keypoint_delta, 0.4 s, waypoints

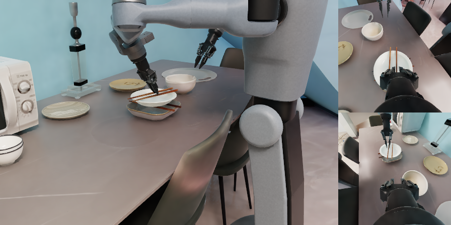R 139 381 1616, -45 82 -35, -63 -2 78, 29. L -57 434 1375, 35 89 28, 61 1 -79, 18. Camera 541, 0 36 93, 100 0 0

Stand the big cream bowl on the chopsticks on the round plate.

R475512504546537557526522548 L473461451500503491494505498
